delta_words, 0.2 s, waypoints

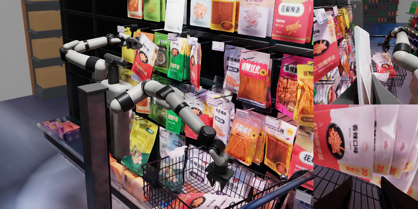R 252 828 1274, -2 98 18, 81 13 -58, 38. L -83 393 2075, 62 6 -78, -78 0 -62, 14. Base. Camera 1768, 0 34 94, 100 0 0

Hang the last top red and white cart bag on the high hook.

R left 6 down 12 near 13 tipnear 2 ccw 1 tipleft 1 open 1 L right 0 tipaway 0 close 14 B500500500
